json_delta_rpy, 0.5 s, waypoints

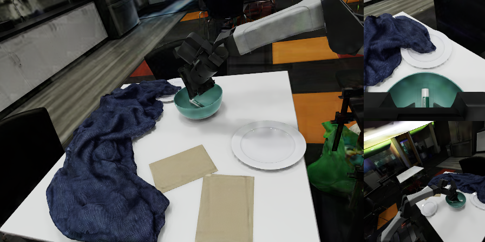R 649 -123 59, 58 -53 -62, -70 -72 -4, 34. Camera 434 538 470, 33 -74 -59, -94 -24 -22

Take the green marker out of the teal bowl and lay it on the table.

{"arm": {"position": {"x": -5.2, "y": 1.4, "z": -39.3}, "rotation": {"roll": 1.2, "pitch": 3.1, "yaw": 1.0}}}
